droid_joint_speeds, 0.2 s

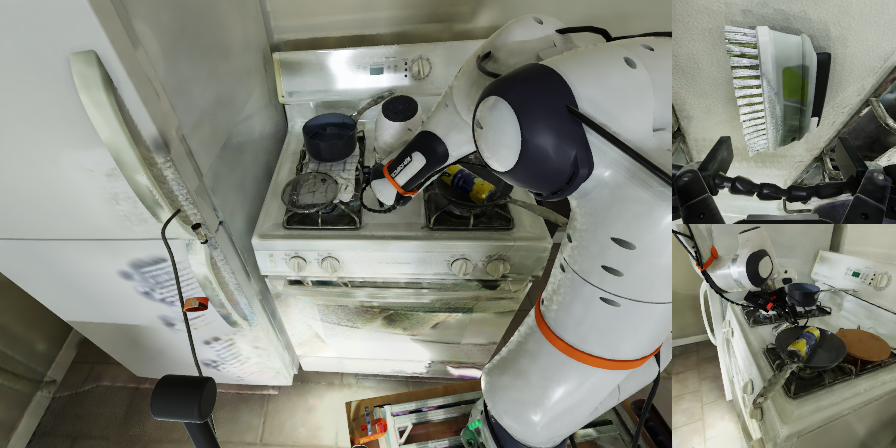R joints 17 9 -7 -133 -24 167 28, 608 120 46, 43 -1 -90, -5 100 -4, 81. Camera -149 286 700, 69 -1 -72, -11 -99 -9

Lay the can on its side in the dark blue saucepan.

[-0.10, -0.46, 0.04, 0.08, 0.91, -0.57, -1.35, 0.03]
